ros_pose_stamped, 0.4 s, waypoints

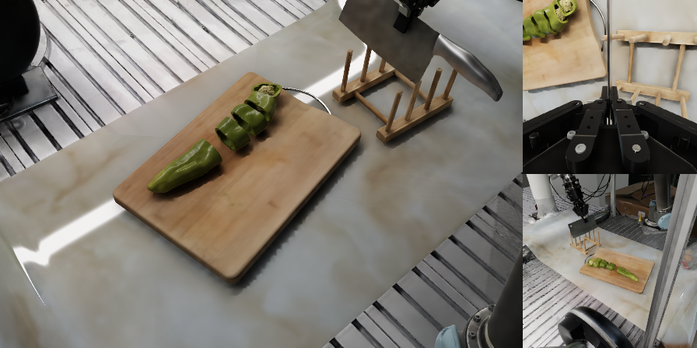R 505 -208 181, 2 39 -92, -7 -92 -39, 3. Camera 136 399 712, 45 -40 -80, -65 -76 1
pose: {position: {x: 0.5052, y: -0.2085, z: 0.1806}, orientation: {x: -0.979, y: 0.037, z: -0.002, w: 0.199}}
gripper: {position: 0.0032}

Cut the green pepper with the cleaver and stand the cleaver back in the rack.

pose: {position: {x: 0.5052, y: -0.2085, z: 0.1456}, orientation: {x: -0.979, y: 0.035, z: -0.007, w: 0.198}}
gripper: {position: 0.0000}
